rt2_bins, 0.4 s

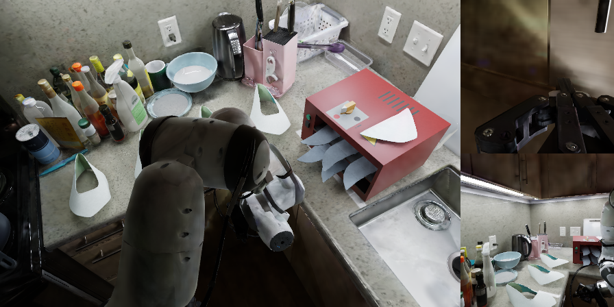R 566 -93 -104, 78 34 -53, 47 23 85, 1. Camera -11 -174 862, 60 13 -79, 8 -99 -10

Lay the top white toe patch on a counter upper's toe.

0 105 126 195 118 150 139 250
